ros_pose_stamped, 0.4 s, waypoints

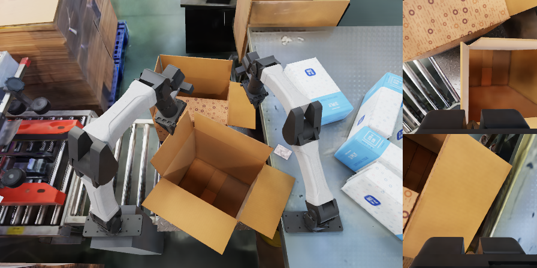R 468 -200 369, 19 -4 -98, 34 -94 11, 0. L 286 142 476, 8 -20 -98, -47 -87 14, 0. Camera -122 46 1212, 48 -1 -88, -2 -100 0
right_pose: {position: {x: 0.4684, y: -0.2003, z: 0.3686}, orientation: {x: 0.979, y: 0.175, z: 0.093, w: 0.038}}
right_gripper: {position: 0.0000}
left_pose: {position: {x: 0.2865, y: 0.1419, z: 0.4765}, orientation: {x: 0.964, y: -0.240, z: 0.064, w: 0.090}}
left_gripper: {position: 0.0000}

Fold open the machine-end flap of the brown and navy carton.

right_pose: {position: {x: 0.4382, y: -0.2180, z: 0.3798}, orientation: {x: 0.970, y: 0.232, z: 0.066, w: 0.040}}
right_gripper: {position: 0.0437}
left_pose: {position: {x: 0.2624, y: 0.1545, z: 0.4393}, orientation: {x: 0.970, y: -0.236, z: -0.021, w: 0.049}}
